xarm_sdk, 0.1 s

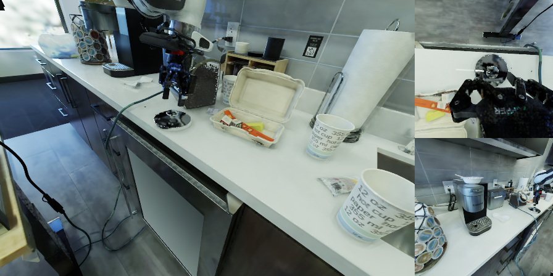R 539 -250 78, -23 -1 -97, -7 100 1, 71. Camera 213 -678 300, 64 52 -56, 67 -73 9
arm.set_servo_cartesian([538.5, -250.4, 77.9, 179.5, -13.5, -176.1])
arm.set_gripper_position(685)

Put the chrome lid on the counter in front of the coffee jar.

arm.set_servo_cartesian([534.0, -250.6, 115.1, 179.7, -14.7, -175.8])
arm.set_gripper_position(687)
